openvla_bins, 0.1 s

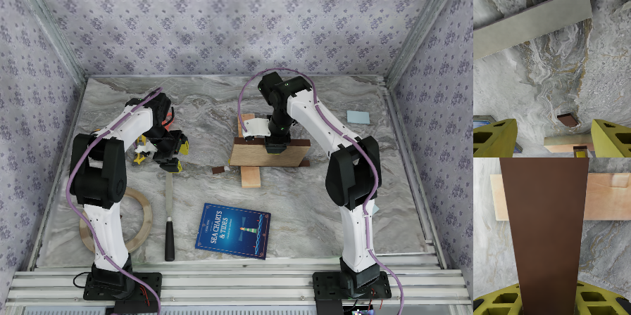R 103 -36 990, -13 50 86, -5 -87 49, 22. L -170 9 1040, 37 53 76, 22 -85 49, 51. Camera 971, 0 -49 -87

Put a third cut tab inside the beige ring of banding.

128 128 128 128 128 128 0 135 131 129 126 126 122 143
